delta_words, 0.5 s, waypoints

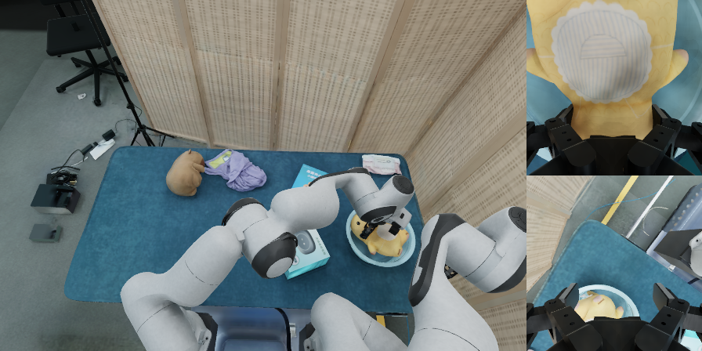R 534 872 242, 2 100 -2, -84 1 -54, 85. L 424 1097 468, -1 100 1, -62 0 -79, 81. Camera 1186, 2 84 54, 100 -2 0

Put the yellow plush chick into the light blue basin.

R right 0 L right 1 down 1 tipnear 1 open 4
